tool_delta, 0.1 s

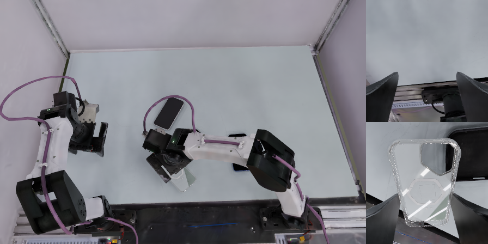R -47 923 321, -18 97 18, 74 1 68, 75. L -337 857 366, 3 98 19, 99 -1 -11, 88. Camera 972, -2 87 48, 100 2 0

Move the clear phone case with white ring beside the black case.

R519486502496498509483 L500500500500500500501
